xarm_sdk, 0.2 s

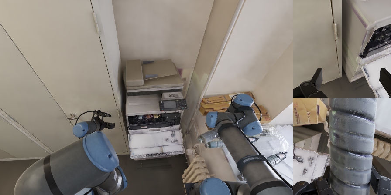R 322 -479 190, 0 0 -100, -94 -35 -1, 59. L 468 267 133, 62 -24 -74, -36 -93 0, 87. Camera -106 16 983, 69 -3 -72, -5 -100 0
right.set_servo_cartesian([321.6, -478.9, 189.6, -179.7, 0.1, -69.3])
right.set_gripper_position(570)
left.set_servo_cartesian([468.4, 267.4, 133.4, 179.6, -41.9, -20.6])
left.set_gripper_position(848)

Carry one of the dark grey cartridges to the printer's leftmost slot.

right.set_servo_cartesian([323.2, -475.3, 188.7, -179.9, -0.1, -68.8])
right.set_gripper_position(181)
left.set_servo_cartesian([468.3, 267.4, 133.5, 179.6, -41.9, -20.7])
